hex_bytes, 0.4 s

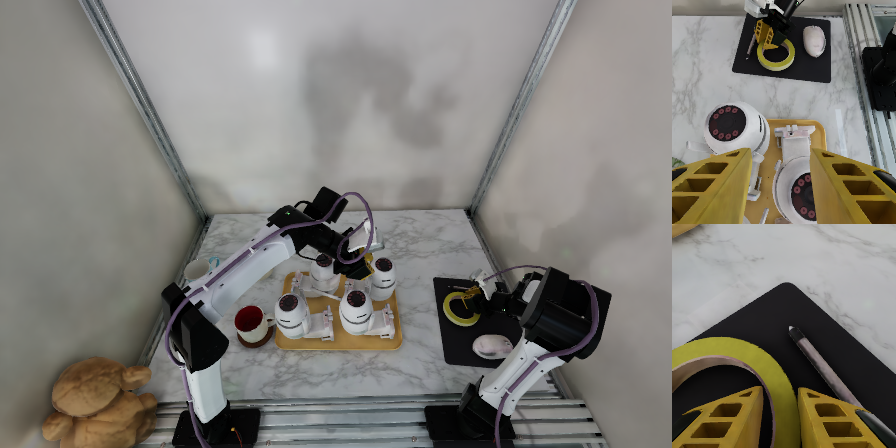R 400 811 449, -53 64 56, 72 -1 69, 22. L 69 557 396, 75 67 -2, -1 -2 -100, 35. Camera 841, -2 72 69, 100 2 0

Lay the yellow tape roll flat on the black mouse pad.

7FF801808800800800FFF8008067FC8107FE8079D7
